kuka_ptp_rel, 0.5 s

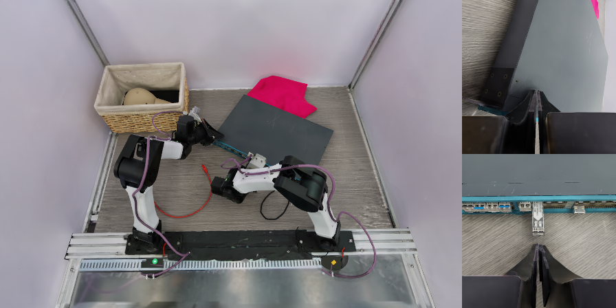R joints 65 117 70 -57 64 106, 256 -69 36, 77 -46 -44, -52 -86 0, 0. L joints -18 113 55 31 24 -49, 437 71 57, 65 -63 -43, -6 -60 79, 0. Camera -174 6 951, 50 2 -87, -1 -100 -3

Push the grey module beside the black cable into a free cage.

R: PTP_REL {A1 -2.69, A2 -0.20, A3 -0.24, A4 2.92, A5 0.51, A6 -3.01}
L: PTP_REL {A1 0.01, A2 -0.03, A3 0.02, A4 -0.05, A5 0.01, A6 0.00}
